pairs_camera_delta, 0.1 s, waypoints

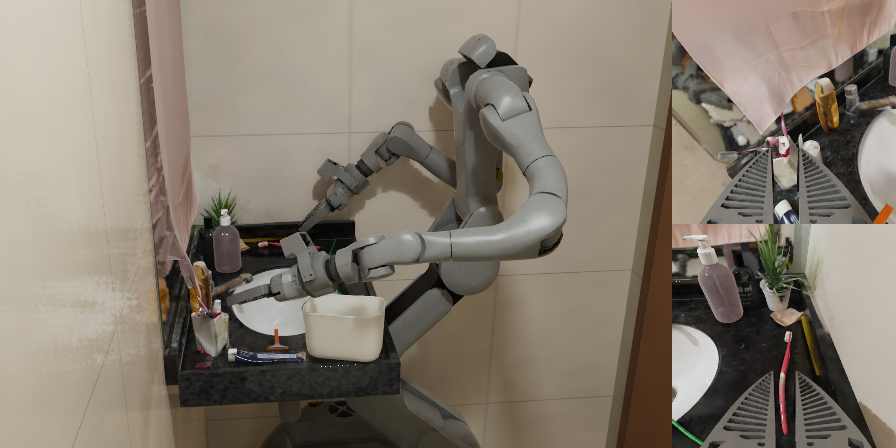R -95 7 2213, -71 67 22, -3 -34 94, 24. L -213 164 1613, -86 30 42, 45 2 89, 32. Camera 836, 0 -94 -34

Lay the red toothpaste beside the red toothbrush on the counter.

R: position x=-1 y=-2 z=-2 rotation rx=+0.4 ry=-0.2 rz=+0.2 grip=+2 | L: position x=+0 y=-1 z=+0 rotation rx=+0.8 ry=-0.1 rz=-0.3 grip=+2
